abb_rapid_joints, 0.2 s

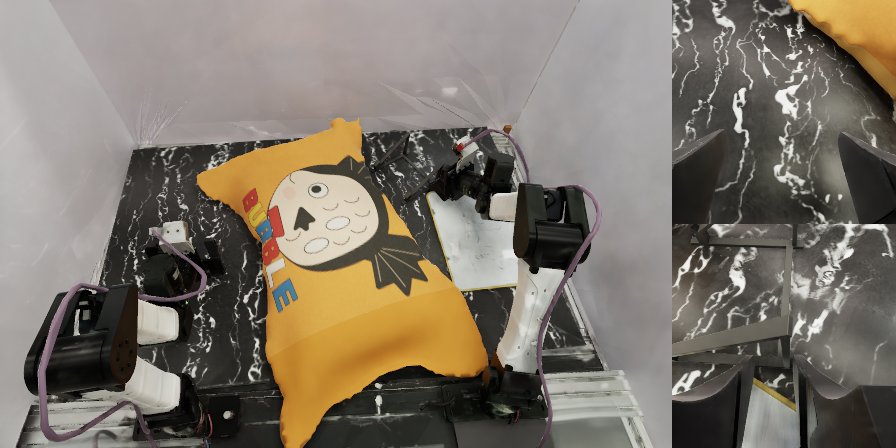R joints -10 129 73 29 -42 -17, 554 -297 32, 77 54 -34, 56 -83 -2, 33. L joints 5 90 13 60 4 -3, 353 322 52, 96 2 -30, 4 -100 7, 89. Camera -102 18 841, 55 -3 -84, -5 -100 0
T_ROB_R: MoveAbsJ [-10.4,129.0,73.1,29.3,-41.5,-16.7], vmax, fine, tool0;
T_ROB_R: g_MoveTo 32.7;
T_ROB_L: MoveAbsJ [5.0,90.5,12.5,60.3,3.9,-2.8], vmax, fine, tool0;
T_ROB_L: g_MoveTo 89.4;

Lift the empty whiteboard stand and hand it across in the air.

T_ROB_R: MoveAbsJ [-8.9,132.2,77.0,31.5,-37.2,-13.7], vmax, fine, tool0;
T_ROB_R: g_MoveTo 30.7;
